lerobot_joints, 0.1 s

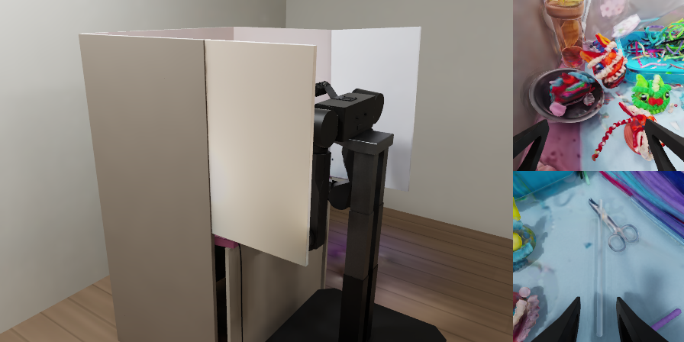R joints -5 -17 25 -92 36 -55 76, 395 -88 46, 52 -38 -76, -58 -82 0, 35. L joints -1 -5 1 113 6 0 -44, 444 222 119, 92 -2 -38, -2 -100 1, 99. Camera -660 1460 798, 55 -76 -34, -81 -58 0
{"right_j1.pos": -5.5, "right_j2.pos": -17.2, "right_j3.pos": 24.7, "right_j4.pos": -92.5, "right_j5.pos": 36.1, "right_j6.pos": -55.4, "right_j7.pos": 76.3, "right_grip.pos": 35, "left_j1.pos": -1.4, "left_j2.pos": -4.9, "left_j3.pos": 1.3, "left_j4.pos": 112.5, "left_j5.pos": 5.9, "left_j6.pos": 0.2, "left_j7.pos": -43.7, "left_grip.pos": 99}

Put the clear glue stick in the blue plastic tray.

{"right_j1.pos": -5.6, "right_j2.pos": -16.8, "right_j3.pos": 24.5, "right_j4.pos": -91.5, "right_j5.pos": 34.4, "right_j6.pos": -56.1, "right_j7.pos": 74.6, "right_grip.pos": 32, "left_j1.pos": -1.4, "left_j2.pos": -4.9, "left_j3.pos": 1.3, "left_j4.pos": 112.5, "left_j5.pos": 5.9, "left_j6.pos": 0.2, "left_j7.pos": -43.7, "left_grip.pos": 99}
